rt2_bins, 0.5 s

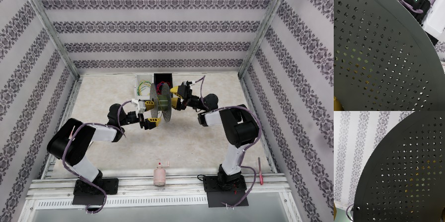R 340 -50 265, 16 97 21, 21 17 -96, 92. L 280 14 213, 19 -98 4, -98 -19 4, 76. Camera -193 -11 916, 57 -3 -82, -3 -100 1

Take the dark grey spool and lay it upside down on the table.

0 148 87 118 98 113 102 1 128 125 121 148 136 134 159
